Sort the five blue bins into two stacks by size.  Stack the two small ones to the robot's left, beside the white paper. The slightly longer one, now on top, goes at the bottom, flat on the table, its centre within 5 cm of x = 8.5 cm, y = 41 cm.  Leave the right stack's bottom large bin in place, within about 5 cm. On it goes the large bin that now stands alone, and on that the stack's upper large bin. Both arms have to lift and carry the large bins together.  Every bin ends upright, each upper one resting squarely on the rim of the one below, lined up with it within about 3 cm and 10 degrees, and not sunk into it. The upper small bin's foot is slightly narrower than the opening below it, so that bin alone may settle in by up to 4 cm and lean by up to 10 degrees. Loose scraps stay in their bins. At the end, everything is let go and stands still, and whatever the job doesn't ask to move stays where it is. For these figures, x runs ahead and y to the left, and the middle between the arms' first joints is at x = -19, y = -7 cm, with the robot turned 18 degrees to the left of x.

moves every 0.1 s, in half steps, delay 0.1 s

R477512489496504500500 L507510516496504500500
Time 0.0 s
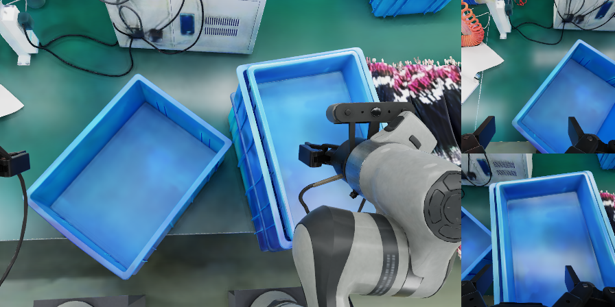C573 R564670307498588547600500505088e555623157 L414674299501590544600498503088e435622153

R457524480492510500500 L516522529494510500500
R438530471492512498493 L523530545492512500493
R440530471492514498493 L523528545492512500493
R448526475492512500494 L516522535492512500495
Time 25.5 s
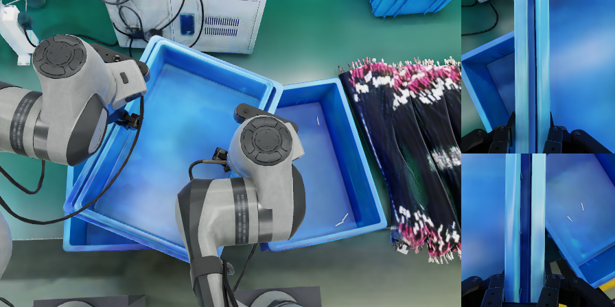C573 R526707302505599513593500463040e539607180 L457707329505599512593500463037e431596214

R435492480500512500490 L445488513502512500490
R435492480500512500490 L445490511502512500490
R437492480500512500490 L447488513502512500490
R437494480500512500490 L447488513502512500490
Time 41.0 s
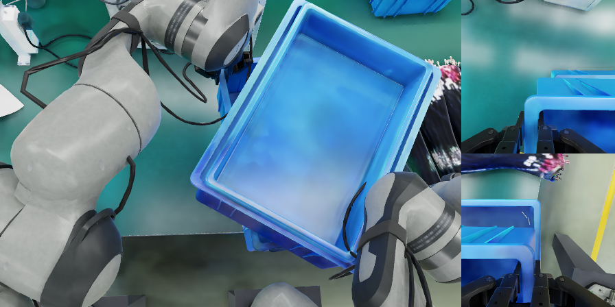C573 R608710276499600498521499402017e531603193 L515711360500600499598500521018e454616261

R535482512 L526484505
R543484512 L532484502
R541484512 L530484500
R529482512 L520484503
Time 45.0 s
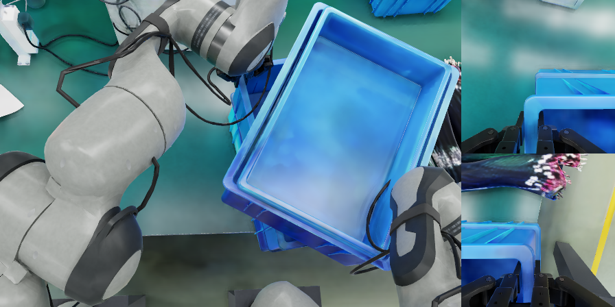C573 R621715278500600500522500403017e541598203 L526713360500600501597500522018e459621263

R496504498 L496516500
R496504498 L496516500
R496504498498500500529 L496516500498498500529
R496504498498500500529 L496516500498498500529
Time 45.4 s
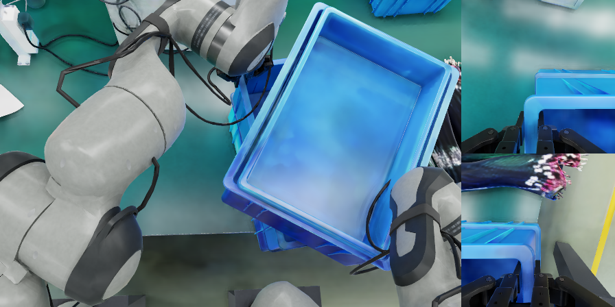C573 R621715278500600500523500403017e541598203 L526713360500600501597500522018e459621263

R496504498500500500529 L496516500498498500528
R502502498500502500521 L504516496498500500519
R502500498500500500513 L508512496498500500509
L504506500
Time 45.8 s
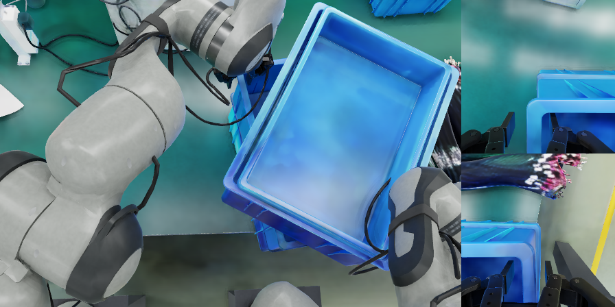C573 R620715278500600500523500403044e541598203 L525715360500600500597500523046e459621264

hold
hold
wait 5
R500472500 L500472498
R500444500 L500444500
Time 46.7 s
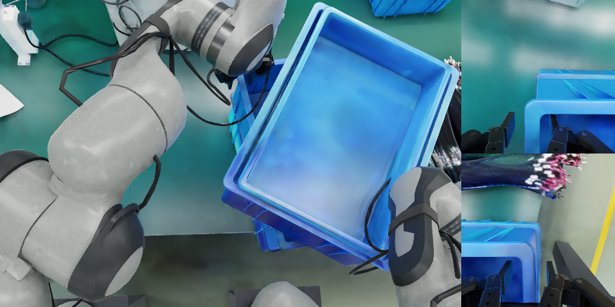C573 R620714278500600500523500403046e541598202 L526715360500600500597500523046e460621264

R502414498502488496500 L496414498506514500500
R502408496502478492500 L494406498508526502500
R502408494503472488500 L494408498512532501500
R502408496505470488500 L494410502512534503500
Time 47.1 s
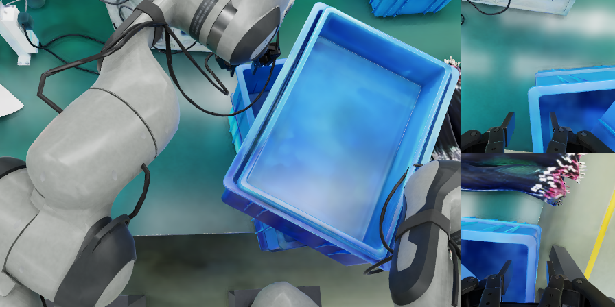C573 R621698278504600501534500406046e535601196 L526698360500600504599499510046e458617260

R504408496505468490505 L492410502514536501505
R506410494505468490505 L492410500512536499505
R506408496507468490506 L492408500512536497506
R504408496507468490500 L492412502512536499500
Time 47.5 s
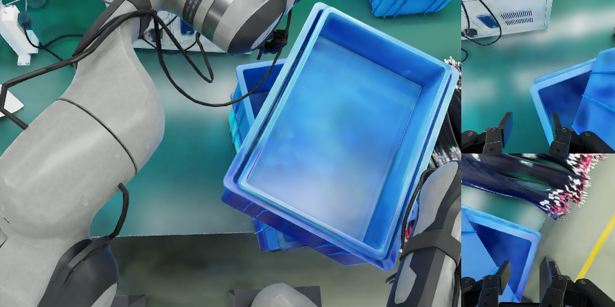C573 R622678278512599508555500416051e530605188 L525678361503599514599499484051e454612254

R502408498508468492500 L496412500514536497500
R502410502508468492500 L498410496514536497500
R489434519510472493505 L510432473512524495505
R474458536510476493505 L525458452508512496505
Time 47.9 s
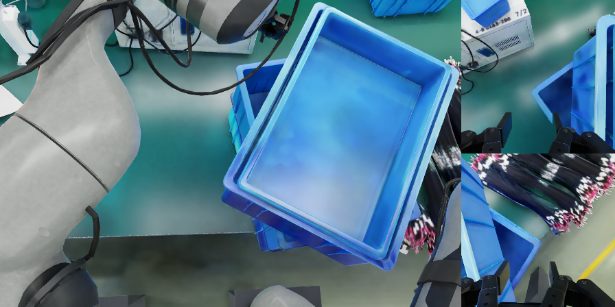C573 R623659279516597517573500431054e530609182 L525659360509597522591500460054e451607248

R470476544508480494500 L531478450508508496500
R471480546508484494500 L529482450510504495500
R469482548508484496500 L527486448510500495500
R467488550508484496500 L533492442508498498500
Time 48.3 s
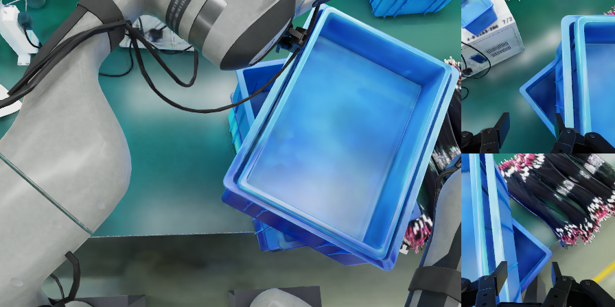C573 R617653288517595524582500442058e532610179 L532653350514595527589499455058e448603240

R480494531506490498500 L518494465
R485496525504494500500 L511494477504500500500
R487494525504492498500 L513494479504500498500
R484492529504492498500 L516494471506500498500
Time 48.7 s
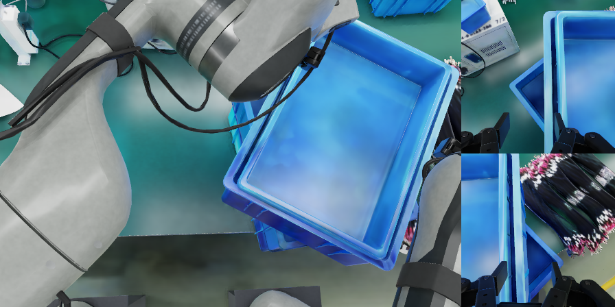C573 R612652294517594529586500449058e533609178 L536652343515594530589500455058e447601235

R487494521504494500500 L511496475
R491496517504496500500 L505498484
R493498514 L505498488504500500500
R493498512502496500500 L505496488
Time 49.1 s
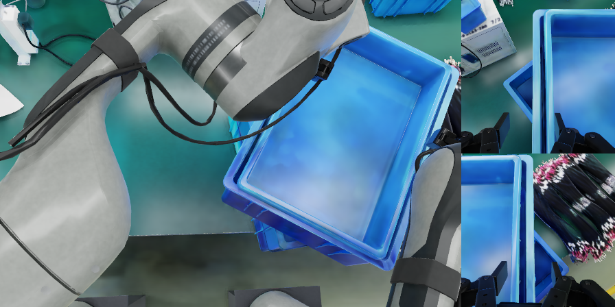C573 R609650298517593531588500452058e535609178 L539651338516594531589500455058e446600231

R493498512502496500500 L505498488
R495496512504496500500 L505498488502500498500
R495498512504496498500 L505498490
R496500506 L502498492
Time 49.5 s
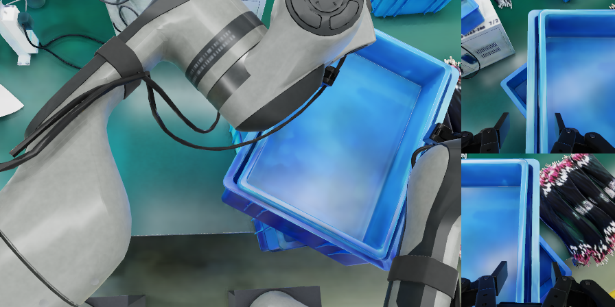C573 R608650301517593533589500454058e535609178 L541650336517593533589500455058e445599230

hold
hold
hold
hold
hold
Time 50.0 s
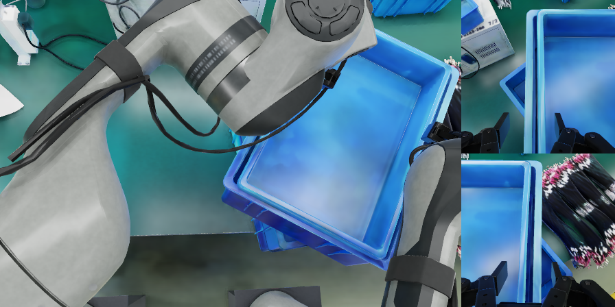C573 R608650301517593533589500455058e535609178 L541650335517593533589500455058e445599229

hold
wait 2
R500516500492500504500 L498518500494500504500
R500534500484500509500 L498536500486500509500
R500554504479500511500 L502554502479500511500
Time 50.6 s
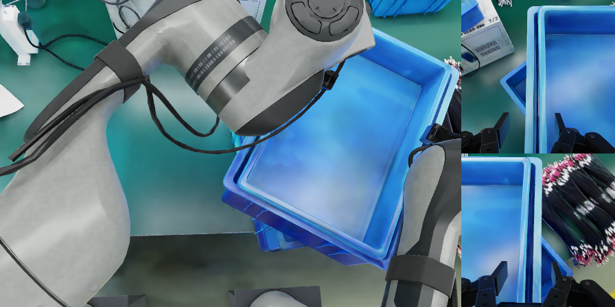C573 R607652301515594531589500455058e536608179 L540652335515594531589500455058e446599230

R502554504479500511500 L506554504478500509500
R500534500486500507500 L504534500486500507500
R502524500492500502500 L502526500492500504500
R500526498494500502500 L500526496492500502500
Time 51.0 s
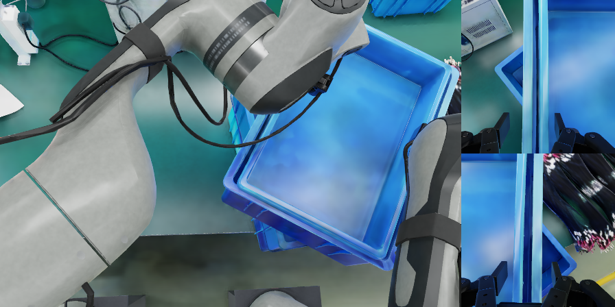C573 R608662301509598519589500455058e540604186 L540662335509598519590500456058e450602238

R500536498492500504500 L502534500492500502500
R502522504 L504524502
R500514504496500500500 L502514502498502502500
R498514500 L500514500
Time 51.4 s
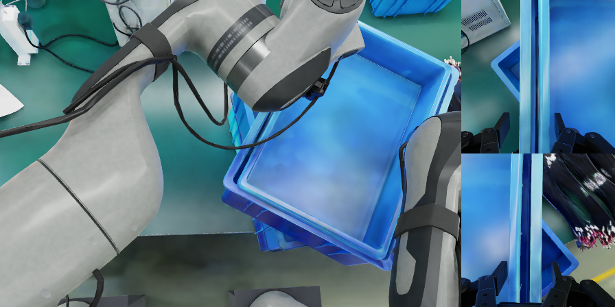C573 R608667301507599516589500455058e541603188 L541668335508598515590500456058e451603240

R500518500496500500500 L500518500496500502500
R502514502 L502516502
R502514502496500502500 L502514502
R502516500 L502514502498500502500
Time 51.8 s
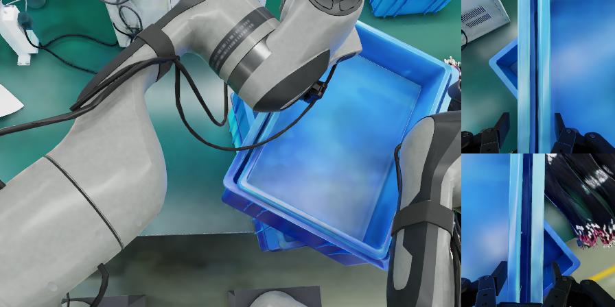C573 R607670301507599514590500455058e541602189 L540671335507599514590500455058e452604241

R502512500 L502514502
R502504502 L502506502
hold
hold
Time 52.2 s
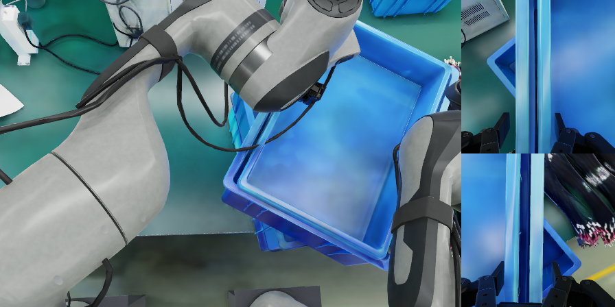C573 R607672301506599513589500455058e542602190 L541673335506599513590500455058e452604241

hold
hold
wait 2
R500500500500500500460 L500500500498500500460
R500500500500500500460 L500500500498500500460
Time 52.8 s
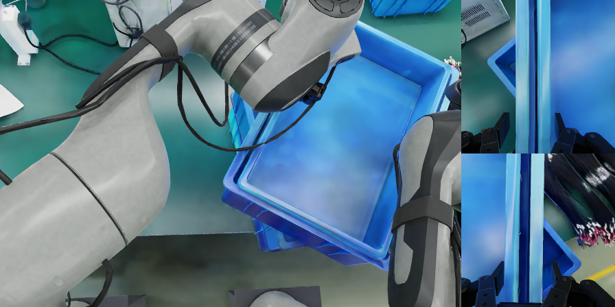C573 R607672301506599513589500455057e542602190 L540672335506599513590500456057e452604241

R500500500500500500460 L502500500500500500460
R500500500500500500460 L502500500500500498460
R502500498498500500461 L498502500500500500463
R502500498498500500461 L500502500500500500463
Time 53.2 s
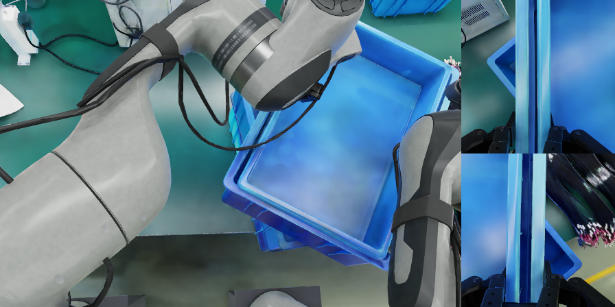C573 R607672301506599513590500456039e542602190 L541672335506599513590500456037e452605242

R502500498498500500461 L498502500500500500463
hold
hold
hold
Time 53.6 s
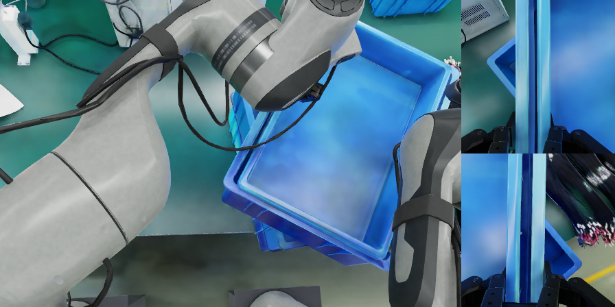C573 R607672301506599512590500456039e542602190 L541672335506599513590500456037e452605241

hold
R504480502 L498480498
R506460506500496500490 L496460496500496500490
R514460527502482498490 L491460484500482500490
R519472547502472500490 L487470479502472500490
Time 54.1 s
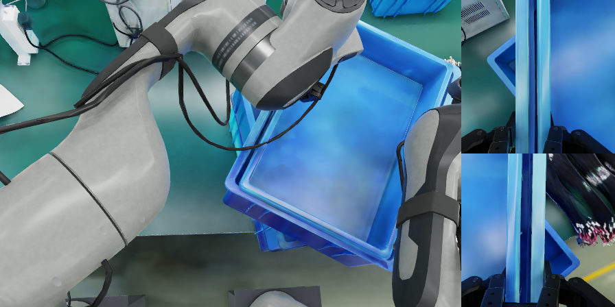C573 R608669302506599512591500459039e543601192 L541670333506599512591499459037e452604241

R517494557500468502490 L484490471502466502490
R518494563502466500490 L488490473502466500490
R514484565504466500490 L492482470504466500490
R510484562504466500490 L494482468504466500490
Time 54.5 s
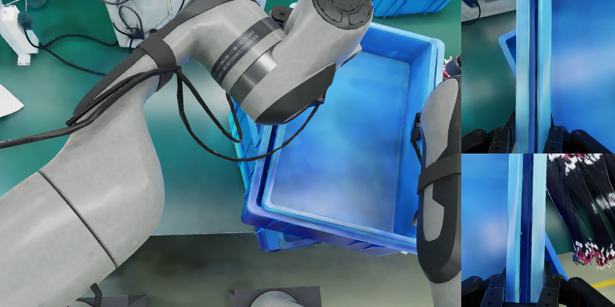C573 R612669313503599512598500481039e550598201 L539669327503599512598499482037e450602237

R508490562502464502490 L498486466502466502490
R506490564502466502490 L500486468502466502490
R500486542502480500490 L499484484502480502490
R498486534502484500490 L499486486504484500490
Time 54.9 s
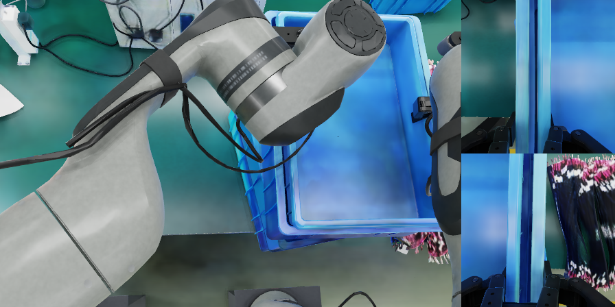C573 R613669324499599512600500506039e556596211 L539669320499599513600500506037e449601233

R496488532504480500490 L499488482502480500490
R496490532504484500490 L501488482502484500490
R496496530502488502490 L501490488502488500490
R494492526504486500490 L499492490502486500490
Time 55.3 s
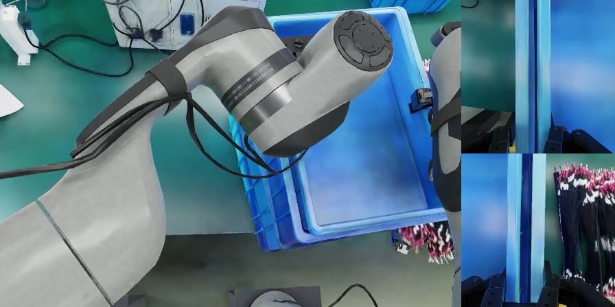C573 R613670329498599512599500517039e558596216 L539670317498599513599500517037e449601232

R495492524502490500490 L499490490502490500490
R497496514 L500494496
R499500510504498502490 L498498500502498500490
R497502510 L498502498
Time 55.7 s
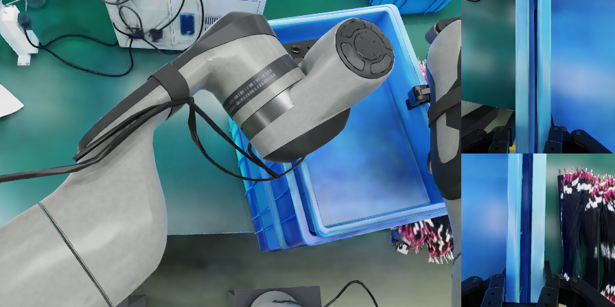C573 R612671331497599512597500523039e559596218 L540672316497599513597500523037e449600231

R496498508 L498496500
R498494506 L496492500
R496496506 L496496498
R496500506 L496500498
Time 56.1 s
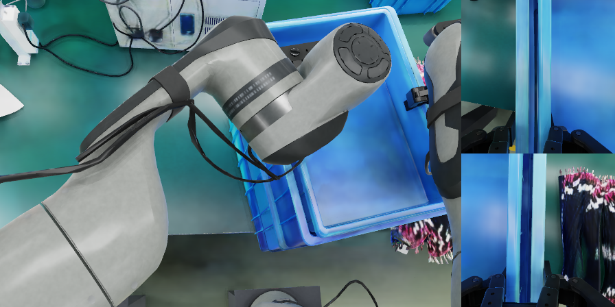C573 R612673332497599512597501523039e559596219 L540673316498599513597499523037e449600231

R496502506 L496504498
R496502506 L496504498
R496502506 L496504498
R496502506 L496504498
